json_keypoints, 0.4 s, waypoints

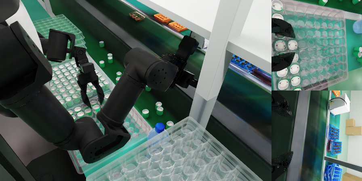R 594 -228 219, 80 11 -59, 15 -99 1, 92. L 247 26 50, -4 -50 -87, -100 9 0, 42. Camera 51 -633 756, 39 62 -68, 84 -54 -1
{"right": {"points": [499.0, -241.6, 290.7, 586.3, -172.4, 218.9, 602.7, -283.6, 219.7]}, "left": {"points": [252.5, 85.8, 154.3, 216.4, 29.1, 50.1, 278.4, 23.6, 50.3]}}

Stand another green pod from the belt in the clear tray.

{"left": {"points": [252.7, 101.4, 200.1, 216.2, 44.8, 96.0, 278.5, 39.1, 96.0]}}
